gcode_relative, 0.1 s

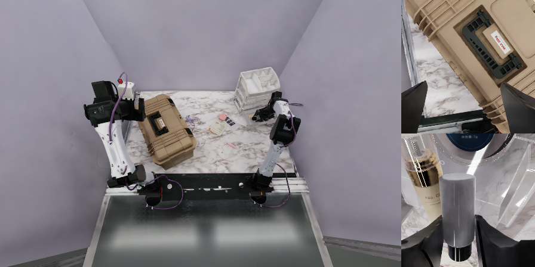R 464 -389 53, 30 7 -95, -89 -34 -31, 34. L 269 339 371, 70 -12 -71, -17 -99 0, 86. Camera -173 42 953, 49 -2 -87, -2 -100 1

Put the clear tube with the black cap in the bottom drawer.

T1 G91 G1 X0.6 Y0.4 Z2.0 A-0.4 B-0.1 C-0.2 S21.5
T2 G91 G1 X0.0 Y0.0 Z0.0 A0.0 B0.0 C0.0 S87.0
